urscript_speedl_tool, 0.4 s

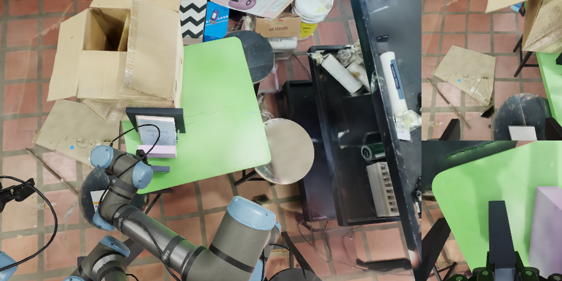R -215 1120 114, 27 96 0, 3 0 100, 20. L -534 809 37, -6 88 47, 99 0 12, 87. Camera 1270, 5 98 21, 100 -5 0

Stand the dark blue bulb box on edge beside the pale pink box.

speedl(in_tool([0.004, 0.006, 0.015, 0.00, 0.00, 0.00]), a=5) # right
rq_move(254) # right
speedl(in_tool([0.000, 0.000, 0.000, 0.00, 0.00, 0.00]), a=5) # left
rq_move(1) # left
